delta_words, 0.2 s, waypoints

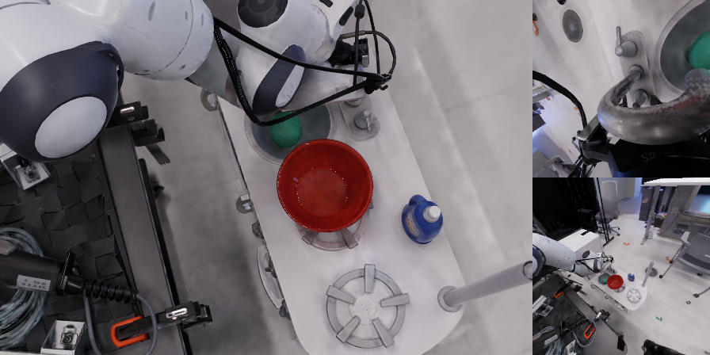R 135 1071 479, 41 90 13, -91 42 -2, 48. Camera 1130, 0 97 25, 100 0 0

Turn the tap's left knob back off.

R left 9 near 8 tipnear 4 open 1
